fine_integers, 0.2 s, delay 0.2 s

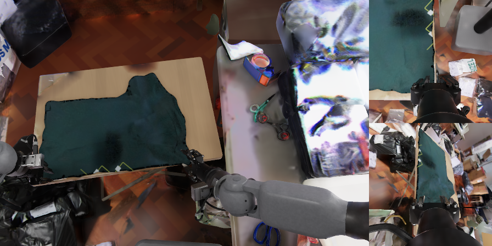R 465 3 143, 54 52 -67, 72 13 68, 53. L 395 499 30, 8 -9 -99, -98 -19 -6, 25. Camera 159 -21 1074, 43 3 -90, 7 -100 0
46519,260,14317,15620,22403,11974,5251,39457,49914,2970,23986,-19907,1802,2501

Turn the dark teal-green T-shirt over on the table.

46520,245,14305,15621,22415,11994,5211,39545,49831,1775,23967,-19877,1820,2422
